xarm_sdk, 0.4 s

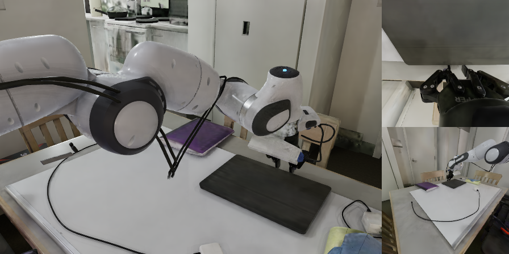R 862 -130 22, 32 3 -95, -6 100 1, 41. Camera 71 -466 535, 67 61 -42, 68 -74 0
arm.set_servo_cartesian([862.0, -130.4, 22.1, 179.5, 18.7, -176.7])
arm.set_gripper_position(393)

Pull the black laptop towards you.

arm.set_servo_cartesian([786.5, -132.8, 18.1, 179.8, 1.1, -177.5])
arm.set_gripper_position(387)
